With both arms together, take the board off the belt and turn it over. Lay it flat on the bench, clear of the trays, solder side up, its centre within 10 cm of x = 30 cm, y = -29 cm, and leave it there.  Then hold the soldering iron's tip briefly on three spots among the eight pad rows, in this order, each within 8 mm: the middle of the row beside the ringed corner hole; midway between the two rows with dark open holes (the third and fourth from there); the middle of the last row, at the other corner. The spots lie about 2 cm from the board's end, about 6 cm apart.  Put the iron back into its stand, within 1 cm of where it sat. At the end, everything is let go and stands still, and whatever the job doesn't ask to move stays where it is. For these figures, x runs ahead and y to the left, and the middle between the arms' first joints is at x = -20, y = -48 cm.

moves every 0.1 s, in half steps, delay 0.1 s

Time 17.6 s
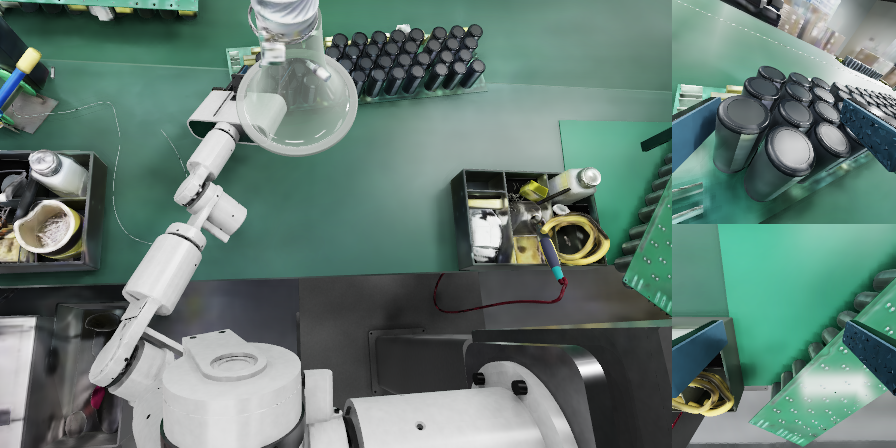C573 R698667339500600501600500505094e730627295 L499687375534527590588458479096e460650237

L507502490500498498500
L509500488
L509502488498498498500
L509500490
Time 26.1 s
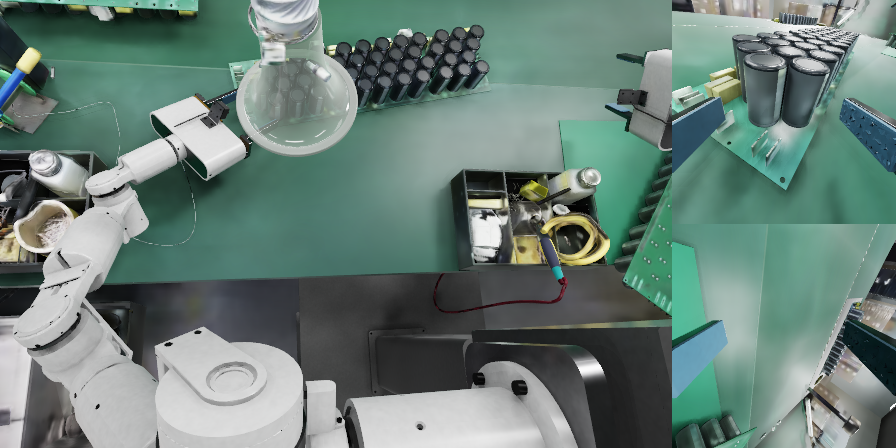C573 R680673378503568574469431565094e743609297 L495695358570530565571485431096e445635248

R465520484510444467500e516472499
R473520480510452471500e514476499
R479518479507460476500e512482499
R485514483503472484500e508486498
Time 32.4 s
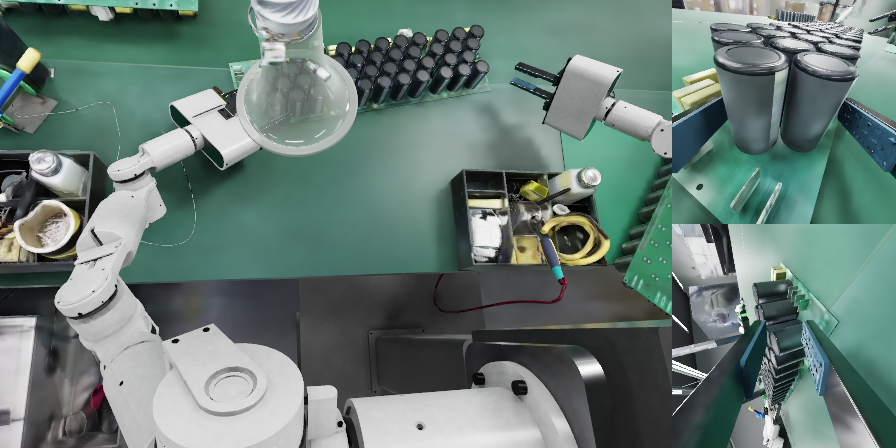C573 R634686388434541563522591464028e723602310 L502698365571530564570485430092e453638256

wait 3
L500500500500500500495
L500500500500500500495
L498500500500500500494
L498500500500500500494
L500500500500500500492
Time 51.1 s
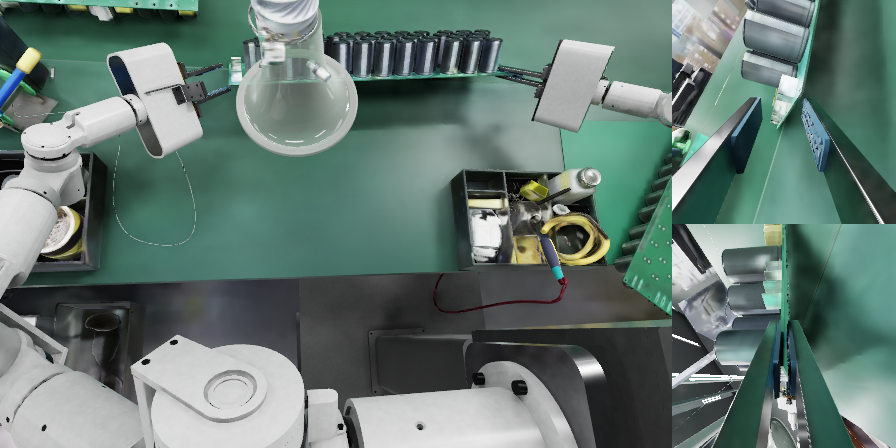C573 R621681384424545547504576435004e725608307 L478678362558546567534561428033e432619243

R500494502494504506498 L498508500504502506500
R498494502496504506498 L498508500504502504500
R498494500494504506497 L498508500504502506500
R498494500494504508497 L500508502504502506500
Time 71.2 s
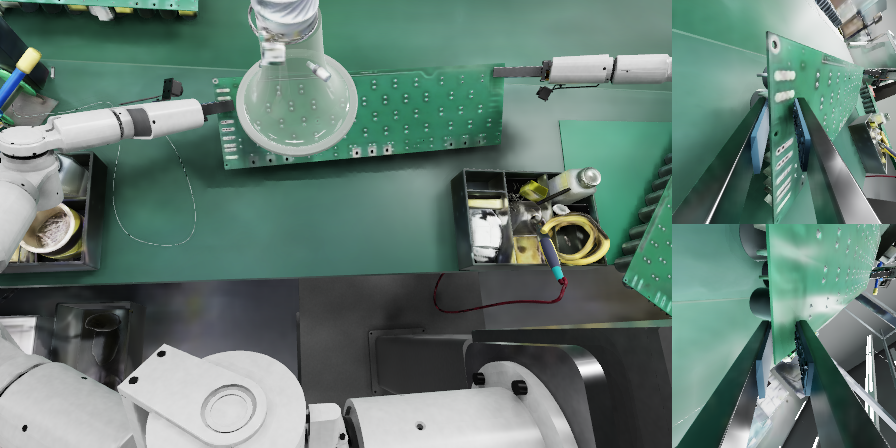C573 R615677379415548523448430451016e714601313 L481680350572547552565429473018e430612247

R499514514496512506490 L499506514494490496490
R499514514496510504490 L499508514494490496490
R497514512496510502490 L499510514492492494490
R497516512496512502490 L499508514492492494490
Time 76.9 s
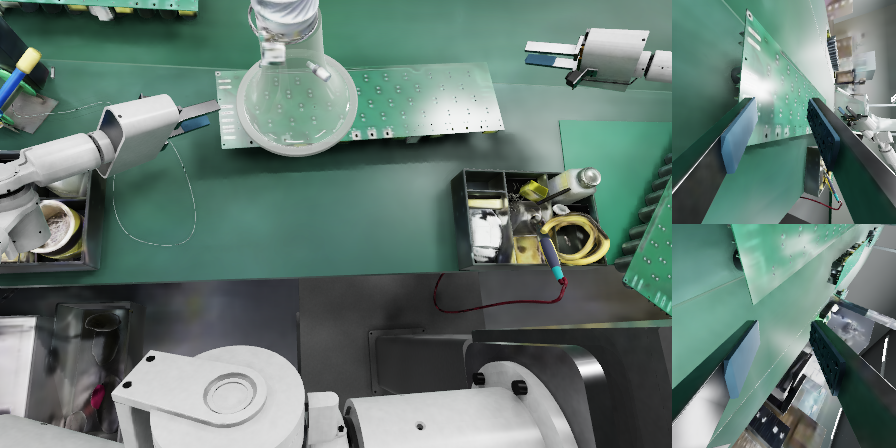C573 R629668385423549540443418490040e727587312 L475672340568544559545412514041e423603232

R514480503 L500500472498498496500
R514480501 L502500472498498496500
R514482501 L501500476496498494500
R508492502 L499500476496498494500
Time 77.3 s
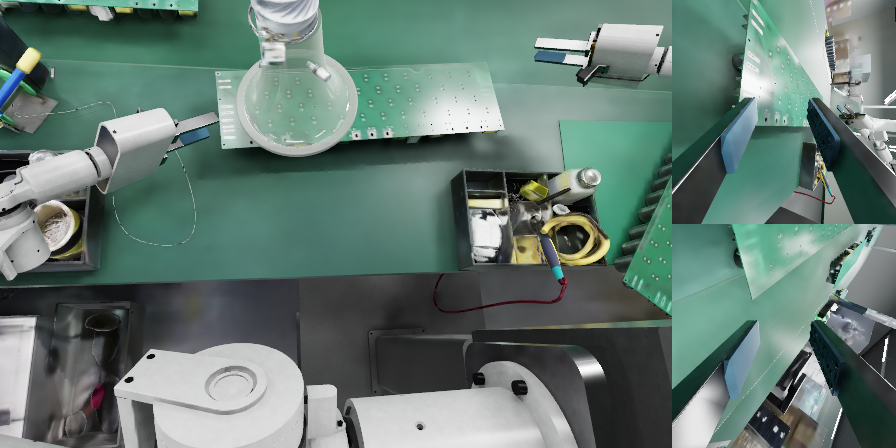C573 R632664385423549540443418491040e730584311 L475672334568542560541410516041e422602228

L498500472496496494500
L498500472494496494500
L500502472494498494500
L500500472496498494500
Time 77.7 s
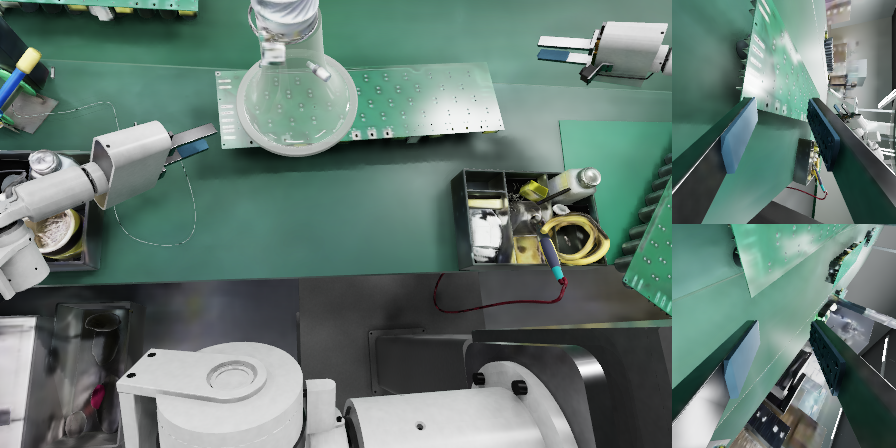C573 R632663385423549540443418490040e730583311 L475672329569541560537409520041e421600225

L500500472496496494500
L500502474496498494500
L498502474496498494500
L498500474496496494500
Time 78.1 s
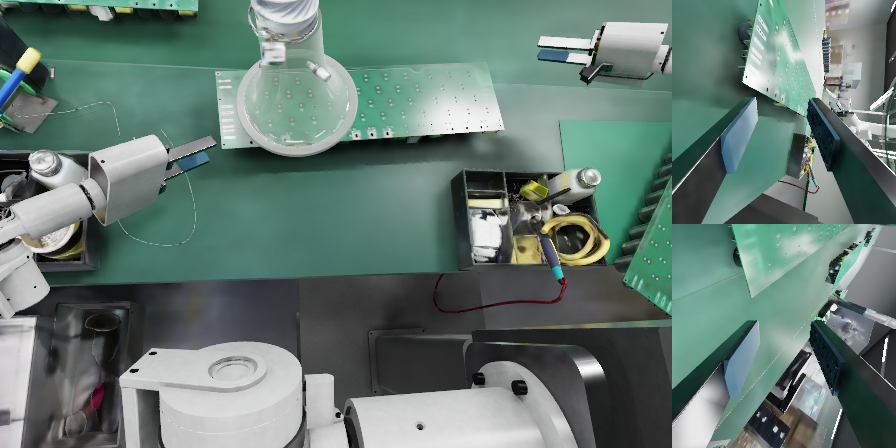C573 R633663385423549540443418490040e730583311 L475672323570539560532408523041e421597221

L498500472494496494500
L500500472494498494500
L500500474494498494500
L497500476496496494500
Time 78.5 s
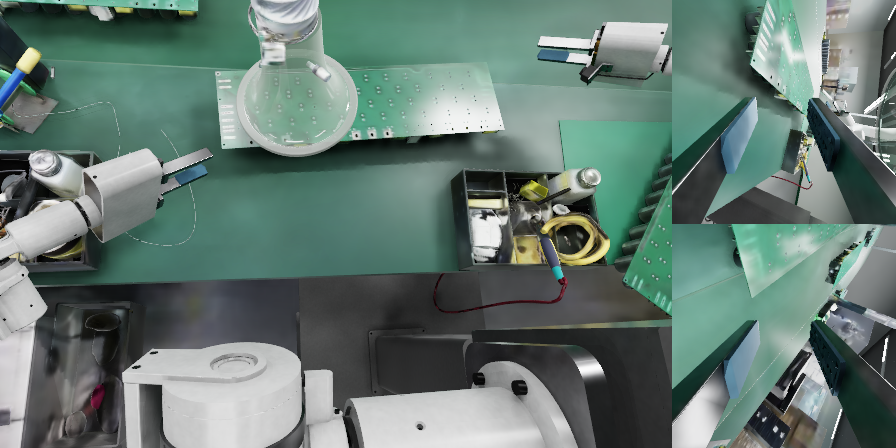C573 R633663385423549540443418490040e730583311 L475672317571538560527407527041e420595219

L497500476496498496500
L499502484
L499500488498498496500
L499500484496496494500
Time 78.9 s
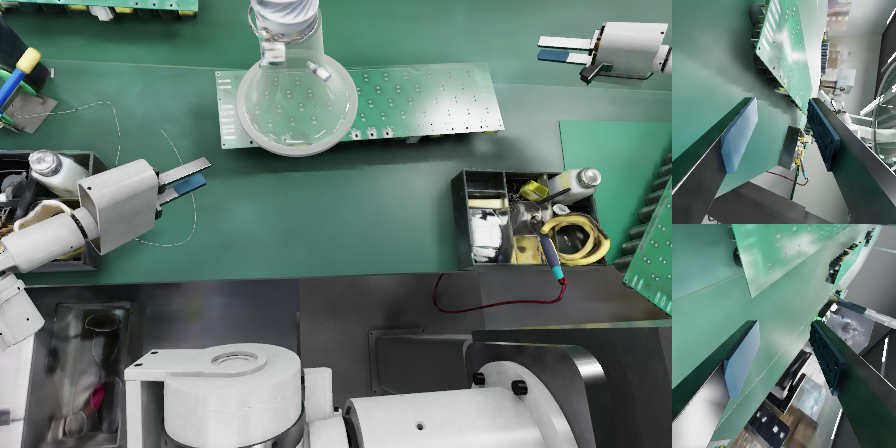C573 R633663385423549540443418490040e730583311 L475672313571537560524407529041e420593217

L499502482
L499500484498498498500
L501500486496498496500
L501500488
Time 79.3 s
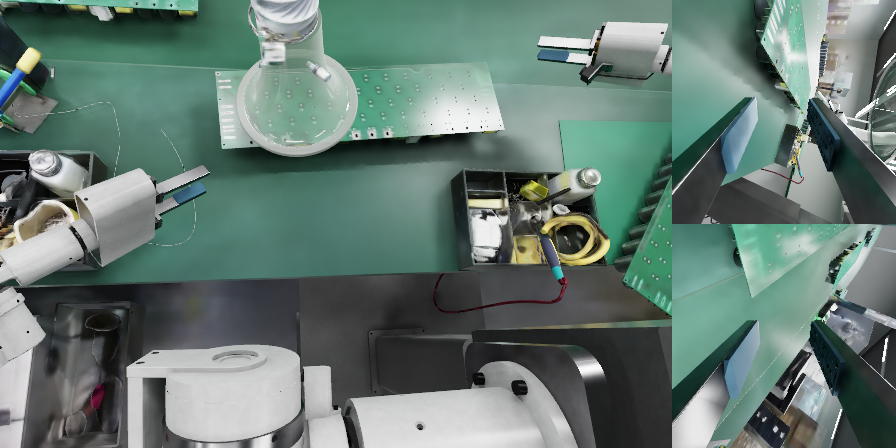C573 R633663385423549540443418491040e730583311 L475672309571536561520407531041e420591216

L499500490
L498500492498500498500
L498500492
L498500492498498498500
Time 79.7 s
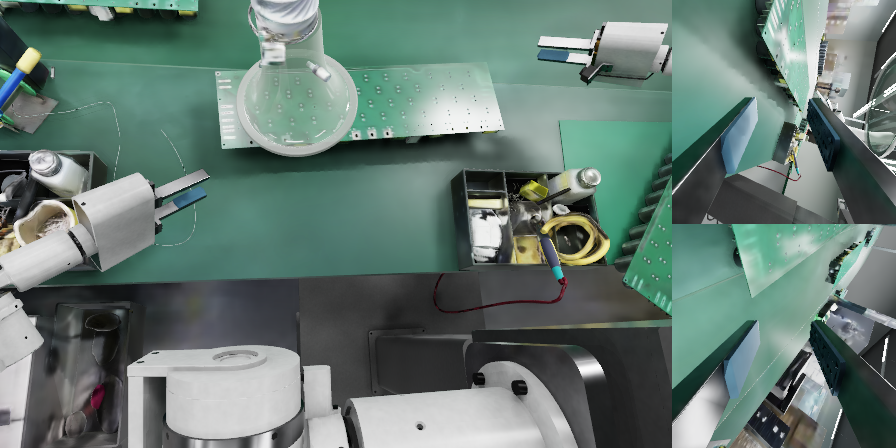C573 R633663385423549540443418491040e730583311 L475672307572535560518407532041e420590216

L500500492
L500500492
L498500494498500498500
L498500496
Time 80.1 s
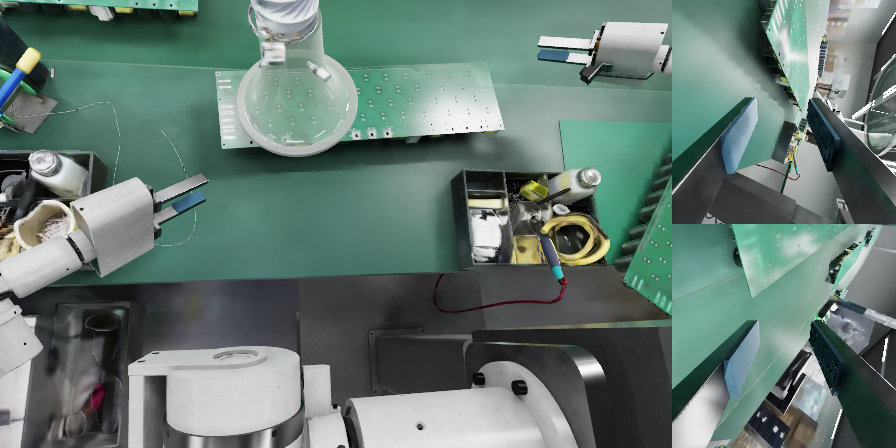C573 R633663385423549540443418491040e730583311 L475672306571535561517407534041e420589215

L500500496
L500500494
L500500494500498498500
L498500496
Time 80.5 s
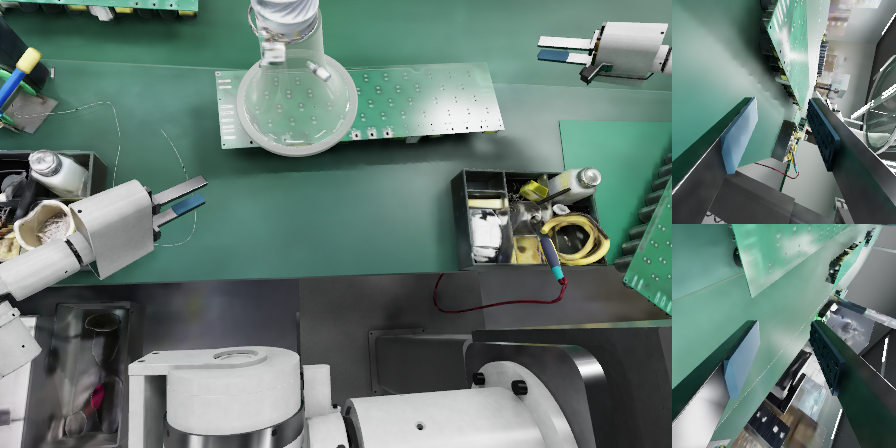C573 R633663385423549540443418491040e730583311 L474672305571535561516407534041e420589215

L500500496
L500500496498500498500
L500500496
L500500494
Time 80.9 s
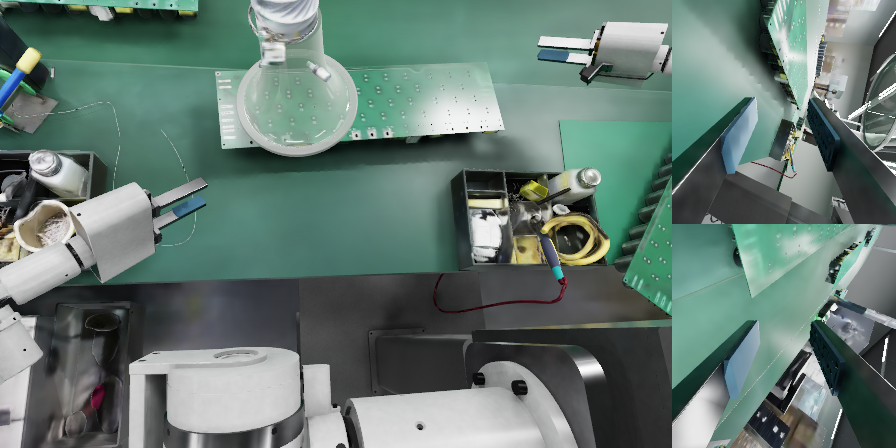C573 R633663385423549540443418491040e730583311 L475672304572534561514407535041e420589215

L498500494
hold
hold
hold
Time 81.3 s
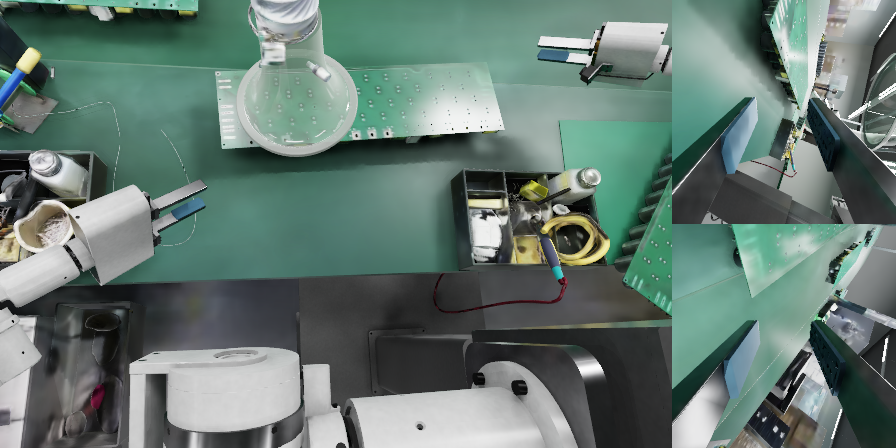C573 R633663385423549540443418491040e730583311 L475672303572534561514407535041e420589215

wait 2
L506500498e500502500
L518502497502504500500e500508502
L534502494506512500500e502518504
L551502491512518501500e504526506
L567500486516522501500e506534506
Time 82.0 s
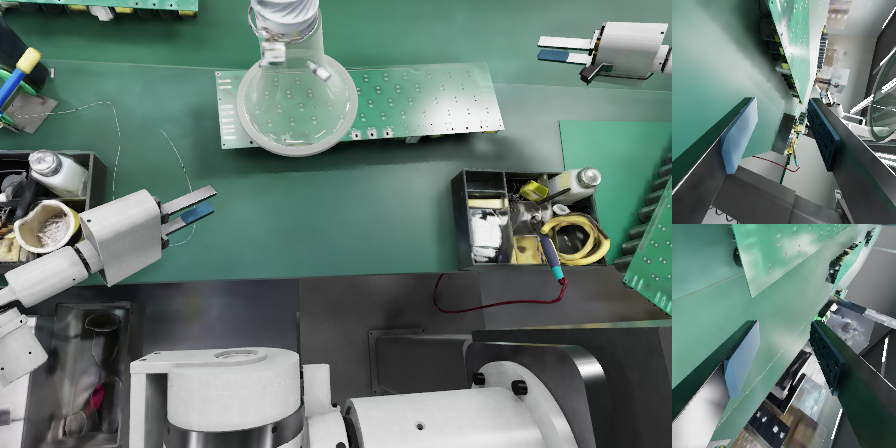C573 R633663385423549540443418491040e730583311 L480673301575533557517407532041e420591215

L581500483518524501500e508540506
L592500477522528501500e509546511
L600498472528534502500e513552513
L606496466532536502500e515558515
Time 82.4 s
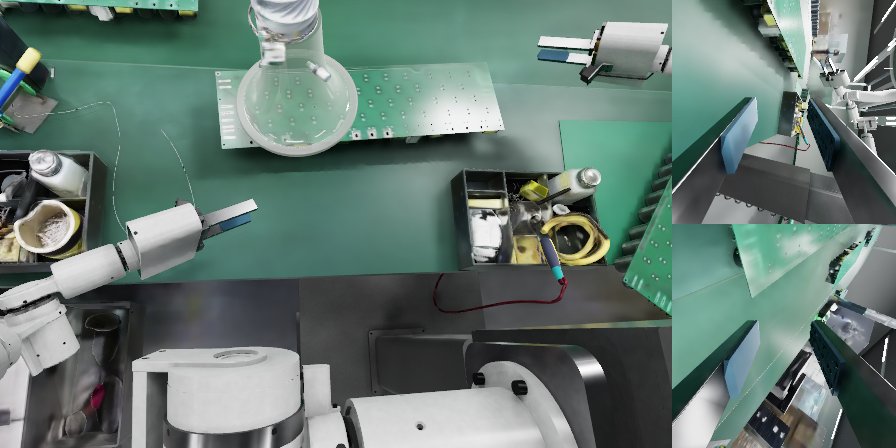C573 R633663385423549540443418491040e730583311 L498673297585526545523403512041e422600217

L612494463536538500500e519562517
L615494459540538500500e525566520
L617494453544540501500e529566520
L615494449548540501500e535568522
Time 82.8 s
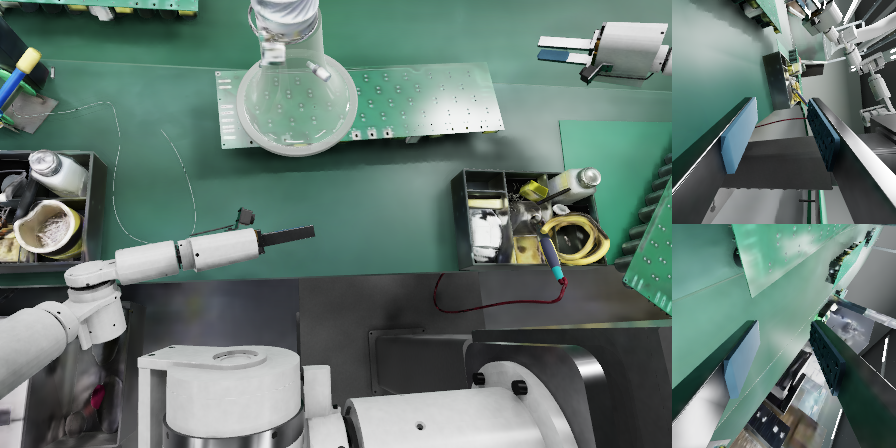C573 R633663385423549540443418491040e730583311 L522672288595517525523405477041e426613221

L611494449552540499500e539568524
L609496448556538499500e544568529
L607498450560538498500e548566529
L601502452562536498500e554564531
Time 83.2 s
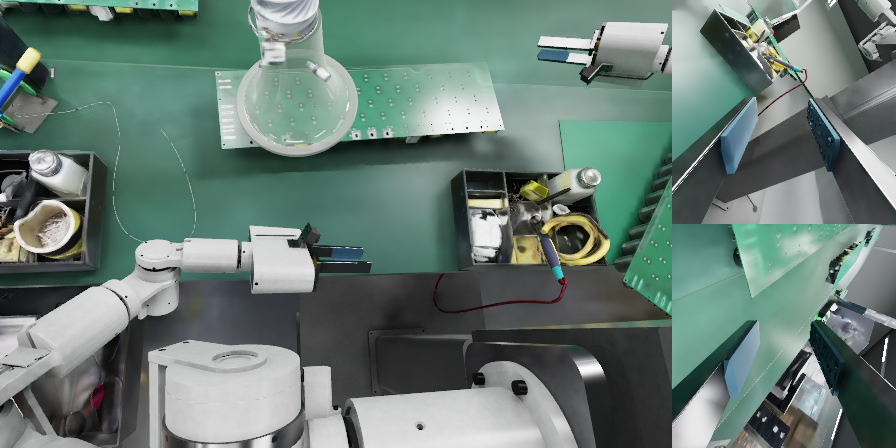C573 R633663385423549540443418491040e730583311 L547671276599512500509424436041e435628226

L597502456562534498500e556560529
L592506461564534498500e562558532
L590508469566532496500e566554534
L588510477564528496500e568548532
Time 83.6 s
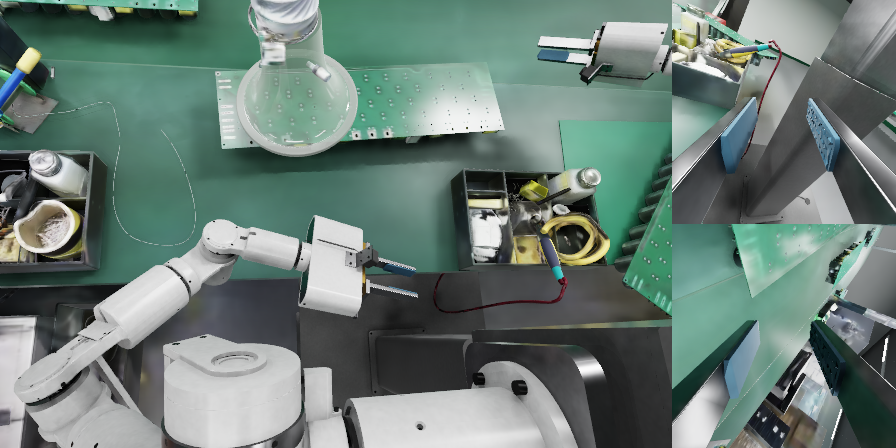C573 R633663385423549540443418491040e730583311 L568673267597515480486464408041e448641233

L583510483564526496500e568542530
L581510491564524494500e570538530
L578508501562522496500e570534530
L574506506560520496500e570528528
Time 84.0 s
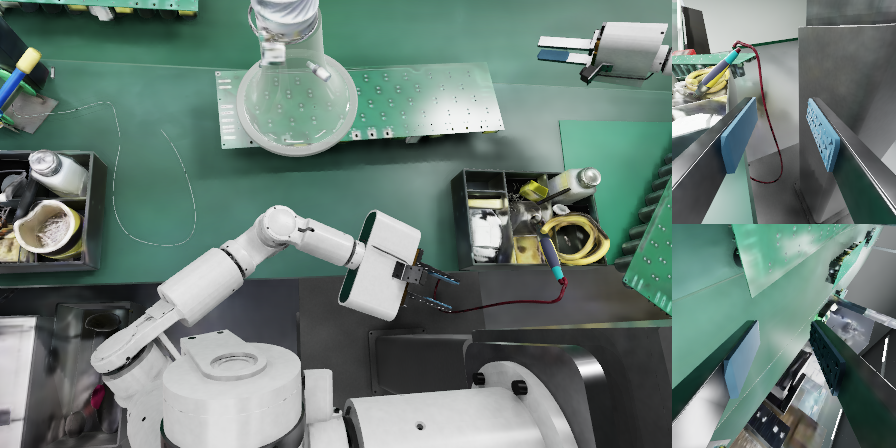C573 R633663385423549540443418491040e730583311 L585675264592524471467513406041e463650240

L571504514558516495500e569524526
L567500518554514497500e567518524
L563498522550514497500e565514522
L559496524548512497500e561512520
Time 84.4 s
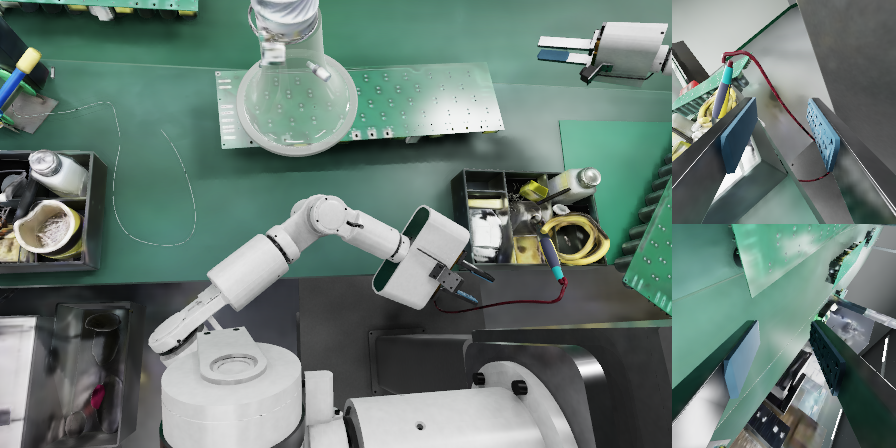C573 R633663385423549540443418491040e730583311 L600677267589535472457551426041e477655245

L555492525544508497500e553508517
L549490525538508496500e549504515
L541490524532506498500e545504513
L535490522526504500500e535502510
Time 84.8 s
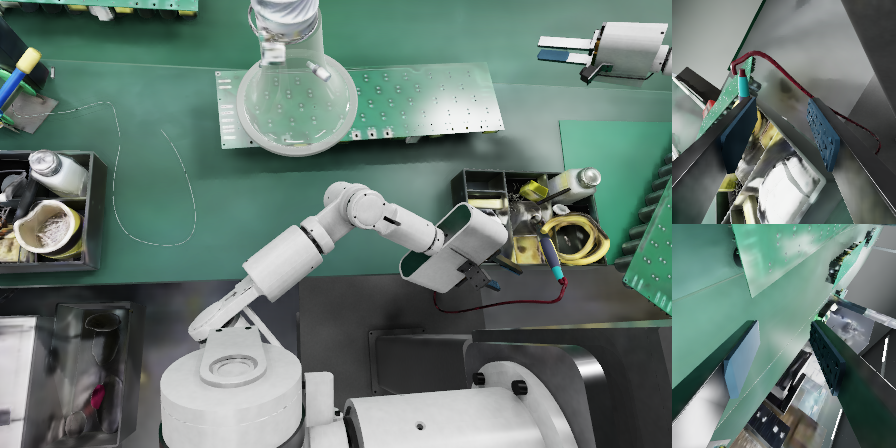C573 R633663385423549540443418491040e730583311 L611675272589541478454572449041e489657249

L527492516520504499500e529500510
L519494513514502499500e520500505
L510496509508500500500e510500503
L504498502e504500502
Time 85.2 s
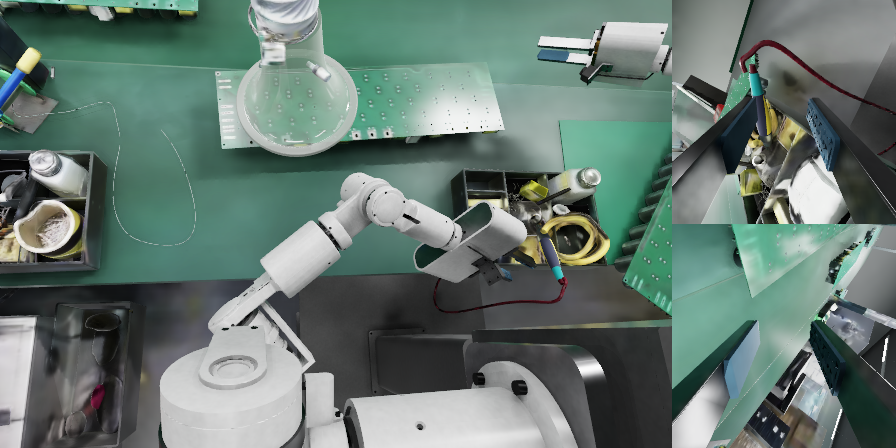C573 R633663385423549540443418491040e730583311 L616674275588543481453579460041e494657250

hold
hold
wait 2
L510500507500500502500
L521498511500502506500
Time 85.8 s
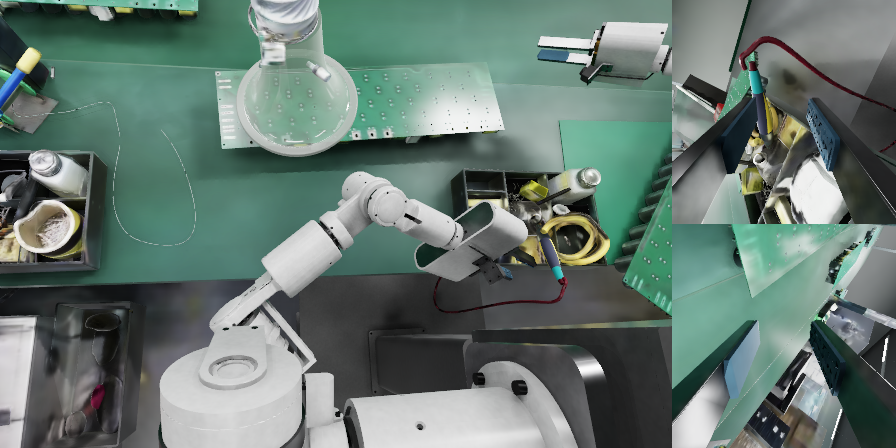C573 R633663385423549540443418491040e730583311 L617674276588544482453579461041e495657251

L523498513502502508500
L523498513502500508500
L523500511500500506500
L525500512500502506500
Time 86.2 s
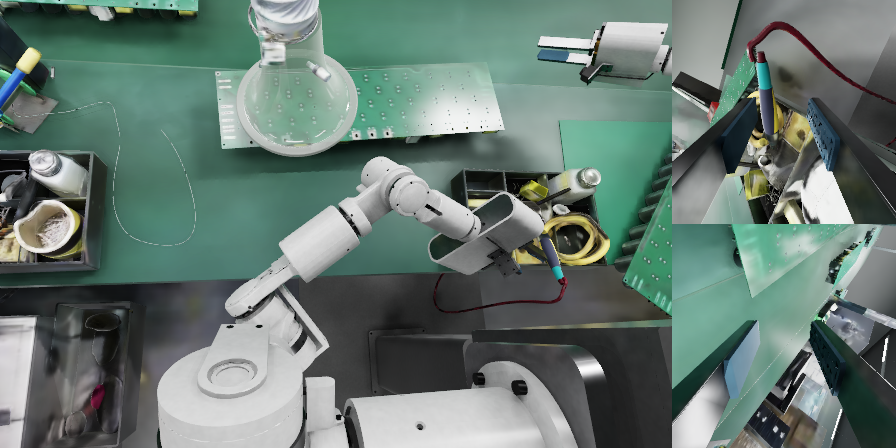C573 R633663385423549540443418491040e730583311 L622673279586548482448576461041e500655257

L525498512502502508500
L525498512502500506500
L525500510500500504500
L524500505e512482529
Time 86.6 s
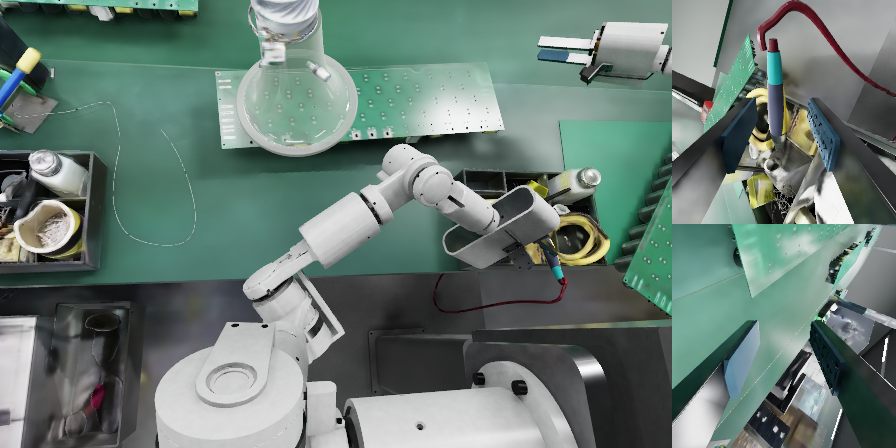C573 R633663385423549540443418491040e730583311 L627674281583553481444574462041e506652263

L522498503500500502500e508482529
L520498503502500504500
L518500505
L512500503
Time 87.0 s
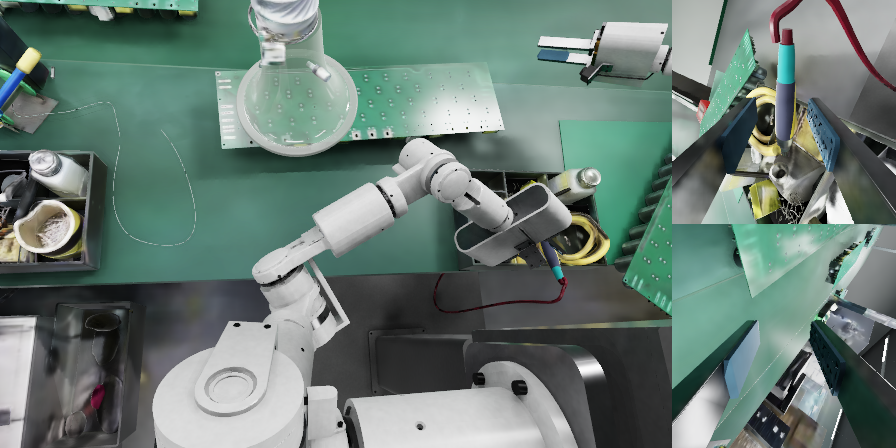C573 R633663385423549540443418491040e730583311 L632674282582555481443572461041e509649267

L508504500
L510506499e499490514
L512506497e499490516
L510506499
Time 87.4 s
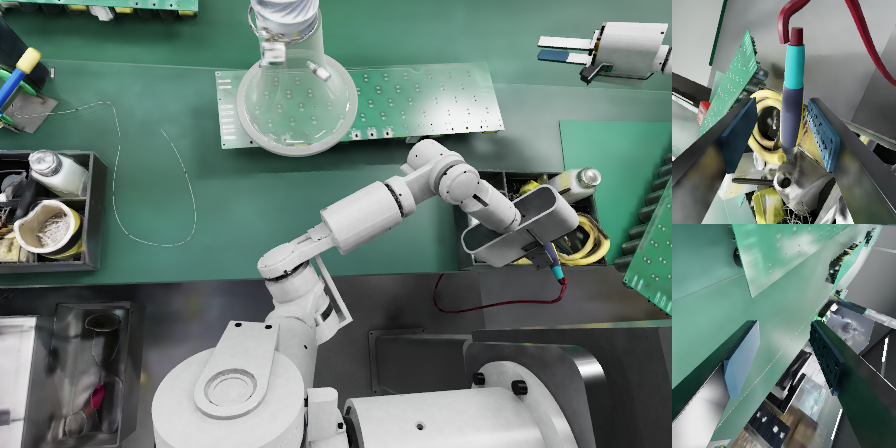C573 R633663385423549540443418491040e730583311 L635674282582555481443573462041e510648269

L508506498
L506506498
L508504498
L508504498e499490514
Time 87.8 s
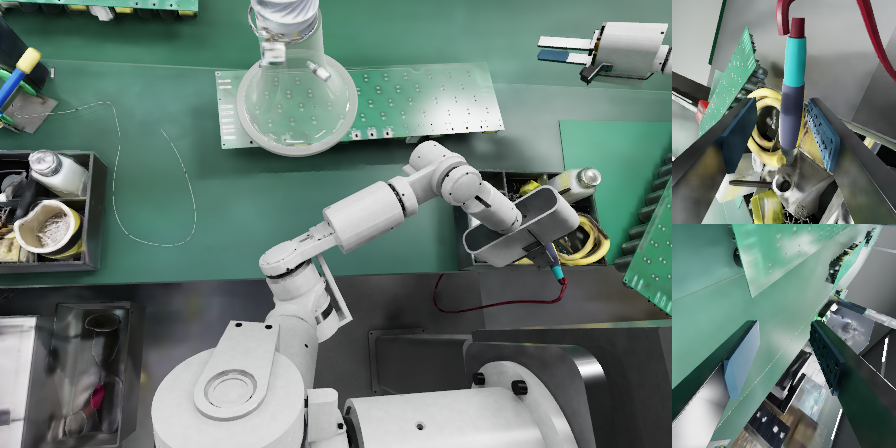C573 R633663385423549540443418491040e730583311 L636675282582555482443572462041e511647270

L506504498e495488516
L504504500
L504502500
L504502500
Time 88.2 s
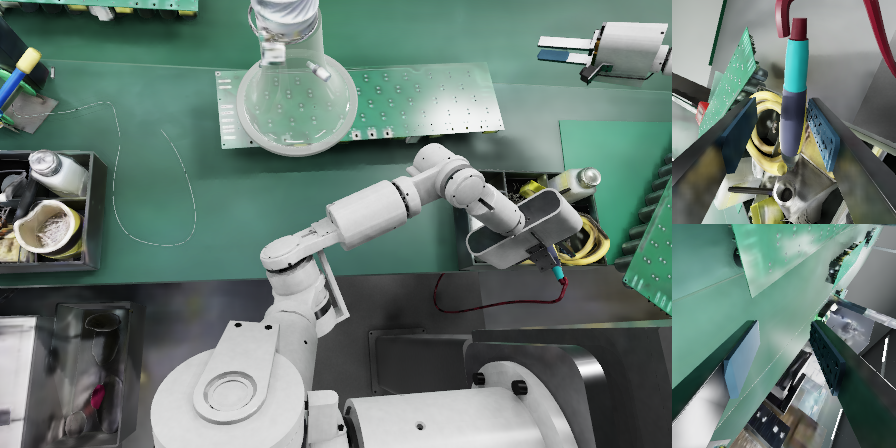C573 R633663385423549540443418491040e730583311 L638676281582555481443573462041e511646271

L504502498
L502504498e497492512
L502504498e495490514
L502502498
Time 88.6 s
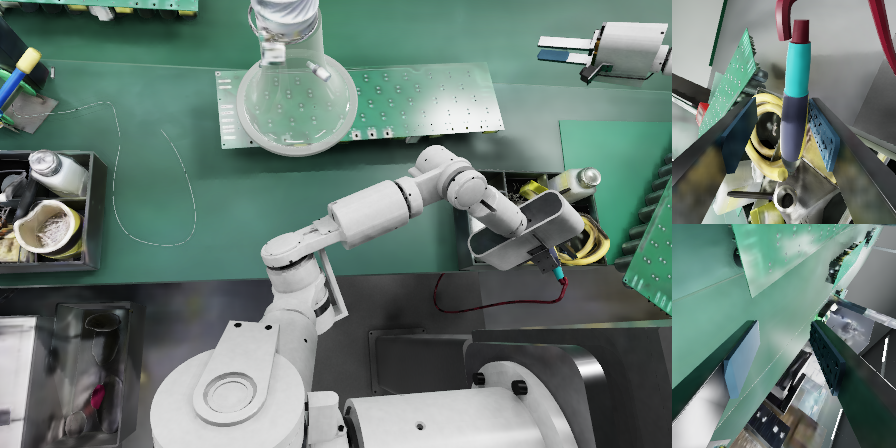C573 R633663385423549540443418491040e730583311 L639677281582554481443573462041e511645272

L502502498
L502504500
L504504500
L504504498
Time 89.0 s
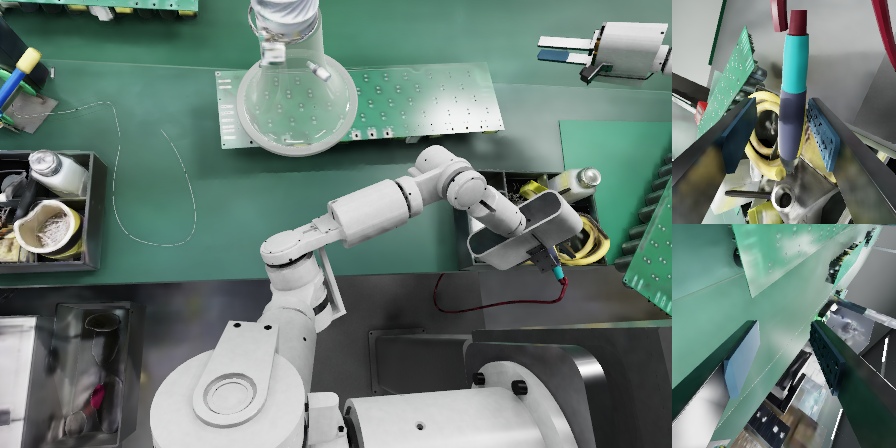C573 R633663385423549540443418491040e730583311 L639677281582555482443573462041e511645273

L502504498e497492512
L502502498e495490514
hold
hold
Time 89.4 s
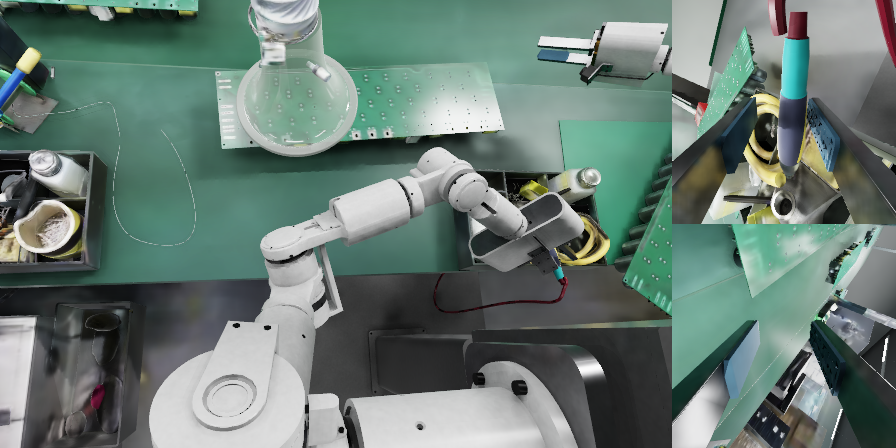C573 R633663385423549540443418491040e730583311 L640678280582555481443573462041e511644274

hold
hold
L500504498500500500492
L500508498500500500492
L500508498500500500486
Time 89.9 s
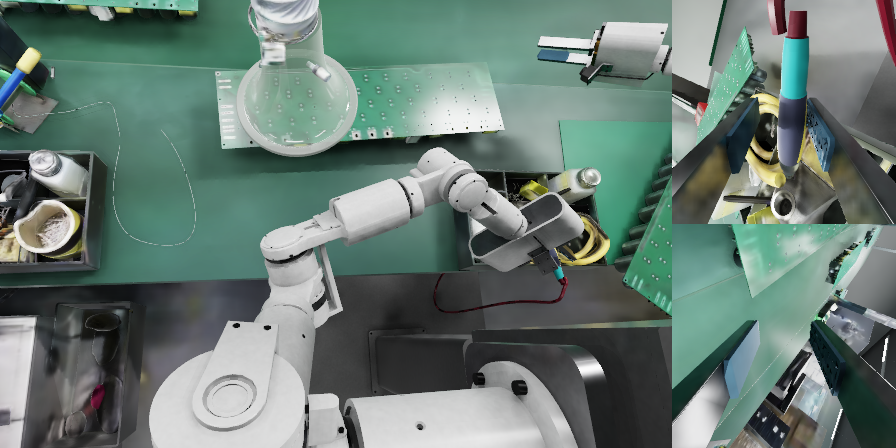C573 R633663385423549540443418491040e730583311 L640678281582555481443573462036e511644274

L498508498500500500488
L500504498500502500484
L500500498500502500488e498494508
L500500500500500500493
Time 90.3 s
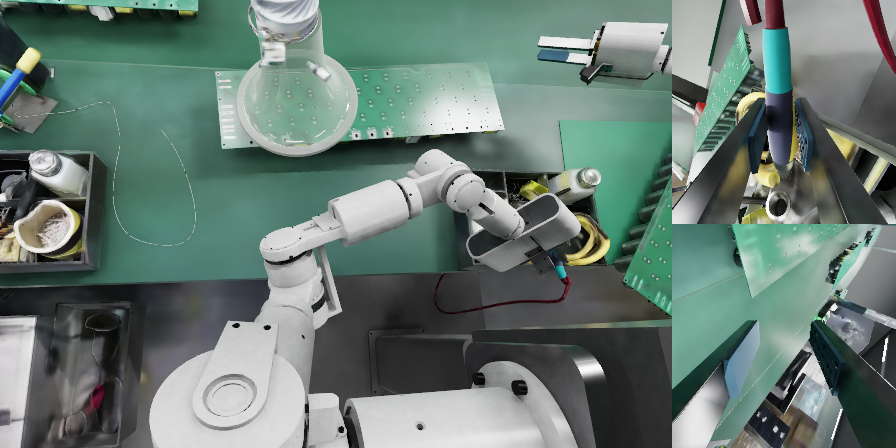C573 R633663385423549540443418491040e730583311 L639679280582555481442573463020e510644274

L500500500500500500493
L500500500500500500493
L500500500500500500481
hold
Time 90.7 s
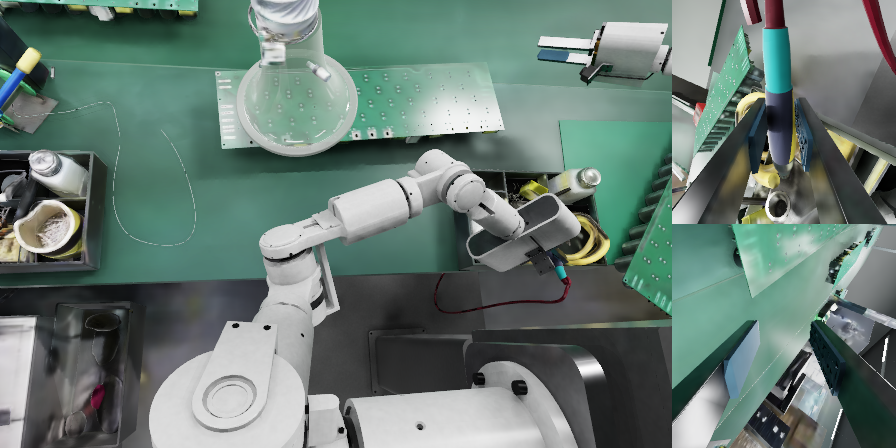C573 R633663385423549540443418491040e730583311 L639680280581555481442573463020e510644274

hold
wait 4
L498498496
L498494492
L497490486
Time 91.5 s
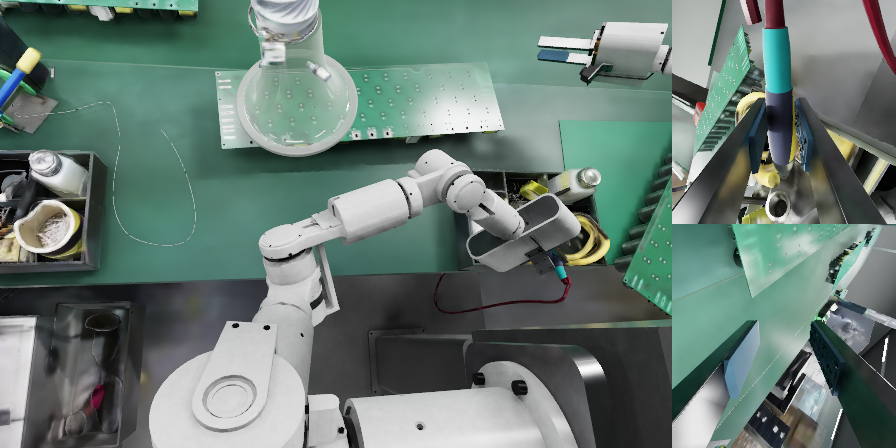C573 R633663385423549540443418491040e730583311 L639679280581555481442573462020e510644274

L495488482
L493482476
L492478469
L490478465e483494509
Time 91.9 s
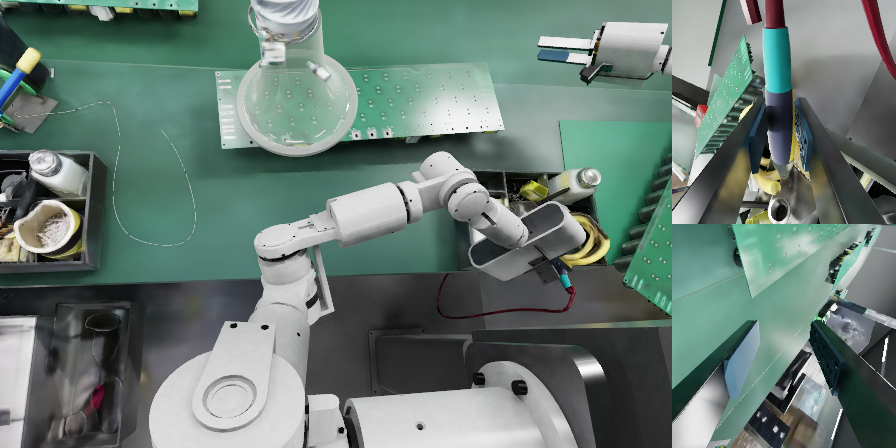C573 R633663385423549540443418491040e730583311 L638676275581555481442573462020e508644275

L490476463e485492509
L492476467
L494480472
L483478485
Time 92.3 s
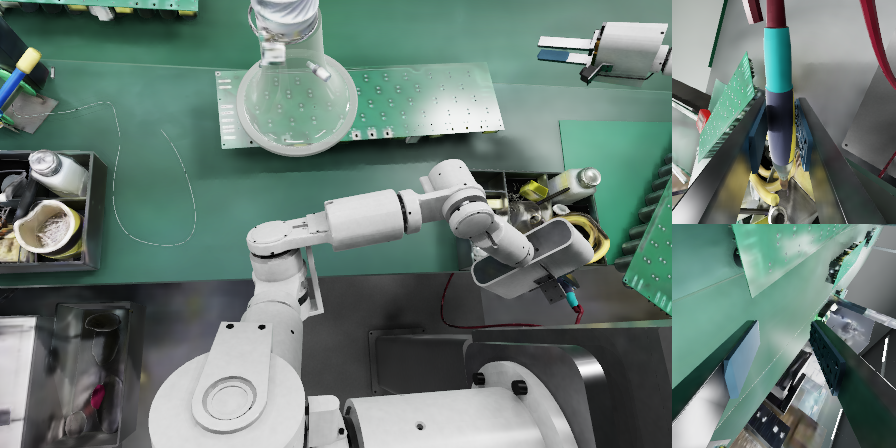C573 R633663385423549540443418491040e730583311 L636671267581555481442572462020e505643275

L472476496
L470468502500498498490
L470460504500498496490
L469446516499492488490
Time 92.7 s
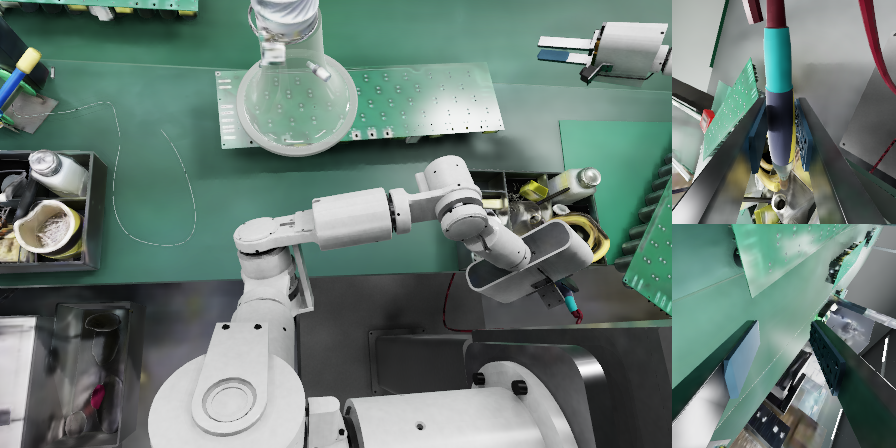C573 R633663385423549540443418491040e730583311 L631665266582554481443573462020e500643276

L470434526499488480490
L470434530501486478490
L470436532501486478490
L472436536503484476490
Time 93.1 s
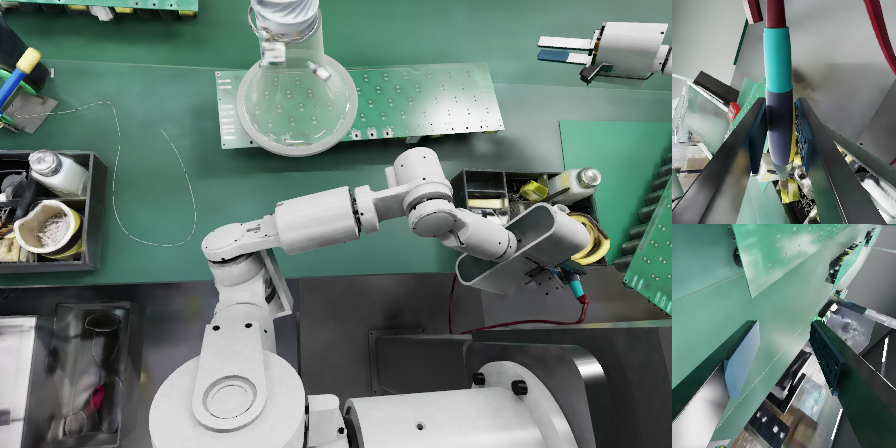C573 R633663385423549540443418491040e730583311 L624651271590542489458580458020e491644273

L474436539505482476490
L485466521505490486490e486518469
L498494504e503510484
hold
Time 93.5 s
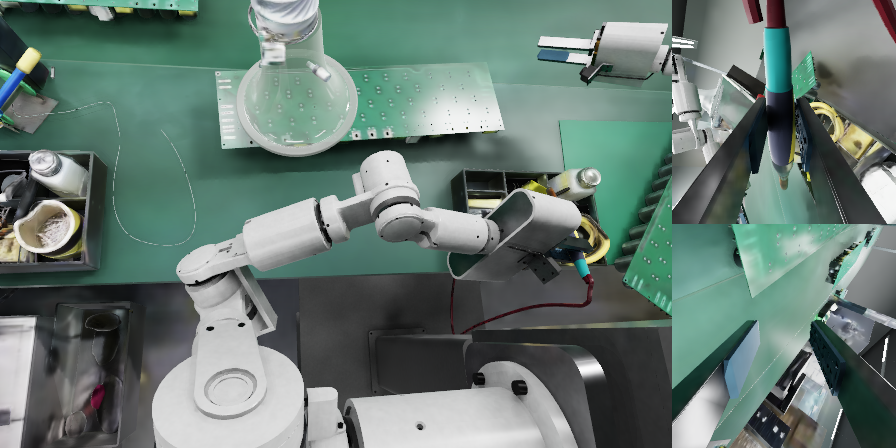C573 R633663385423549540443418491040e730583311 L620641277596530498473586457020e484647267

hold
hold
L496502502e496498500
L482510503498500502490e484500493
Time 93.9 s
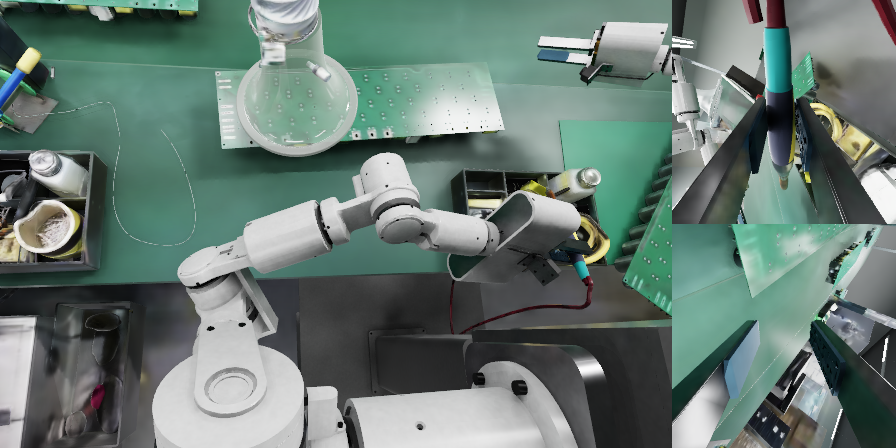C573 R633663385423549540443418491040e730583311 L620641277596529498473586457020e483648265

L466522506496500502490e467502482
L449532509494498502490e450502471
L433538512492496504490e436500462
L421542513492496504490e427494454
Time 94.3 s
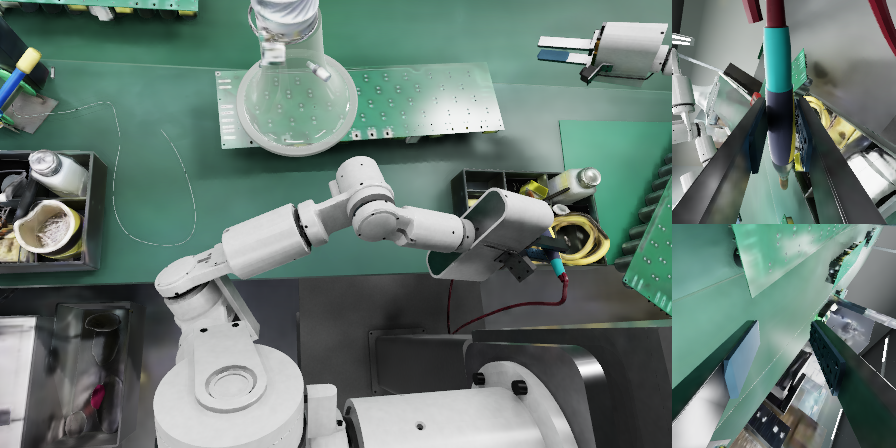C573 R633663385423549540443418491040e730583311 L612646278595531498472585455020e475648261

L409544513492496504490e417488443
L397544514492492504490e410480435
L389542515494490502490e406468428
L381538517494488502490e406458426
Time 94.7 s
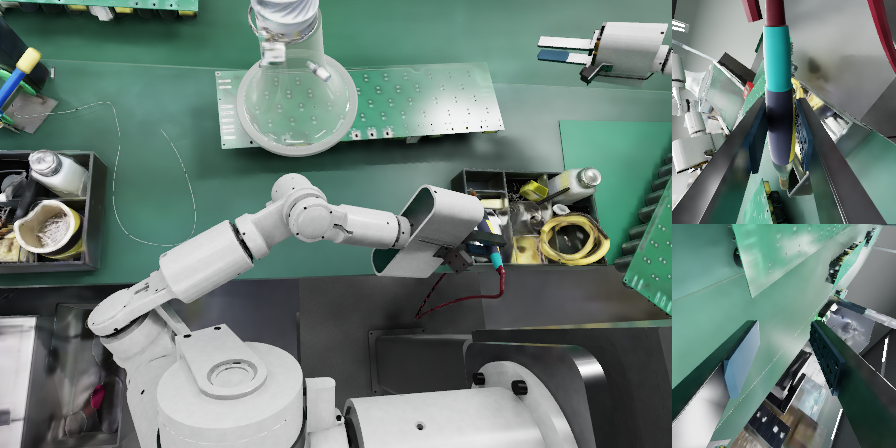C573 R633663385423549540443418491040e730583311 L591655281594533501472582450020e457644249

L377534519494486504490e410446425
L373528518498484506490e416436427
L371522520500482508490e422428429
L373518520499484510490e432420436
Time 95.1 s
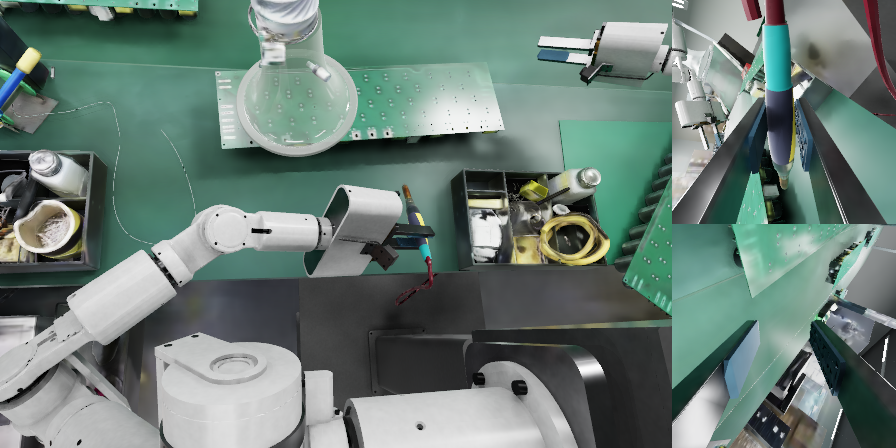C573 R633663385423549540443418491040e730583311 L564662286593536510475580446020e439632233

L377514521501484510490e441416442
L383510521503484510490e451414449
L391506520503484512490e460416458
L403502518505486514490e468422464
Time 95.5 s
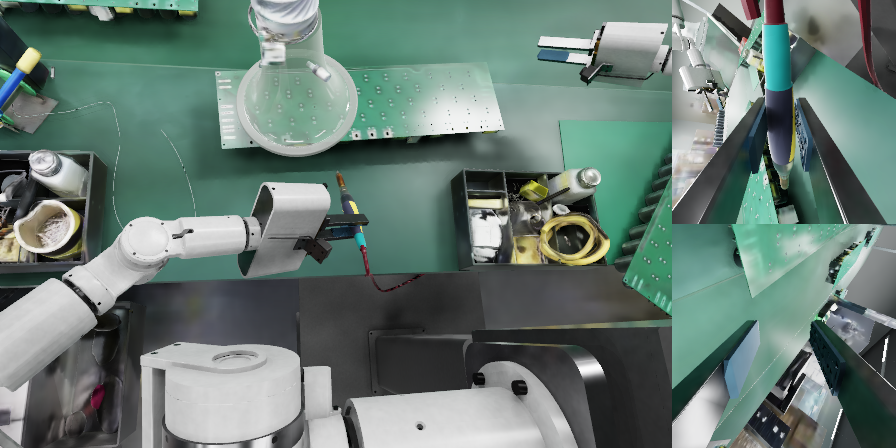C573 R633663385423549540443418491040e730583311 L538664290588542522475580446020e426614221

L417500515505490512490e478432473
L433498512503492510490e483444481
L451498509502494508490e489458487
L472500504e494476494
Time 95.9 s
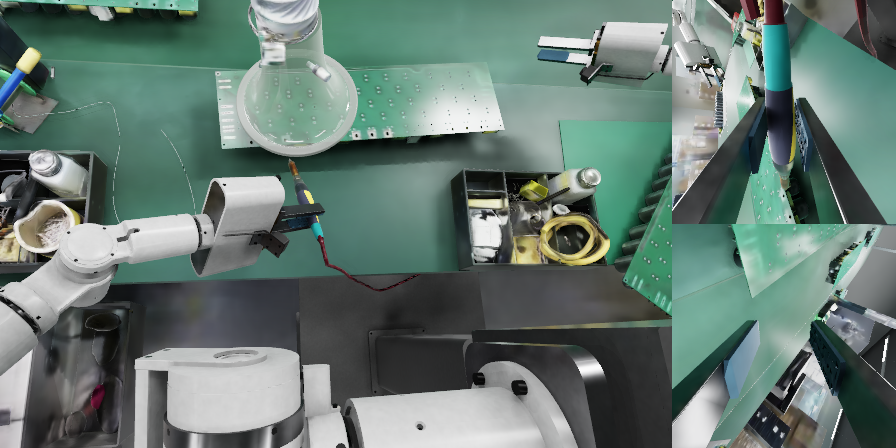C573 R633663385423549540443418491040e730583311 L521663293582549530472580447020e422601215

L490500501e498492498
hold
hold
hold
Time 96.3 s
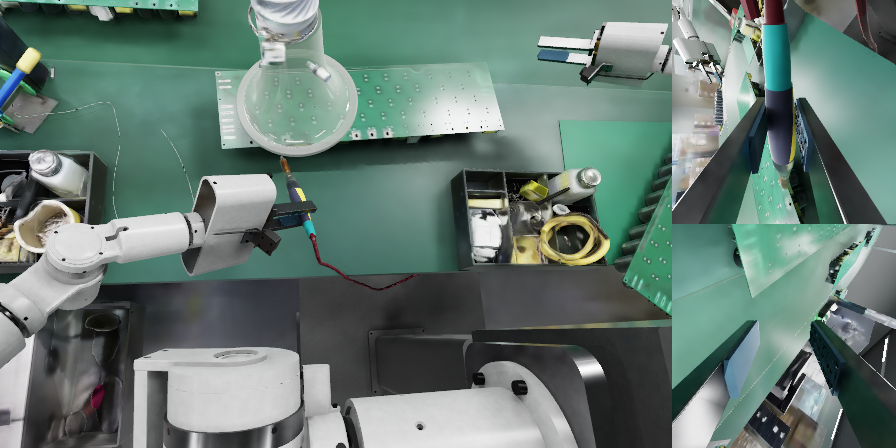C573 R633663385423549540443418491040e730583311 L519663294582549531472580447020e421598215

hold
L491498510
L485496517
L483494521
L487496515
L487496515
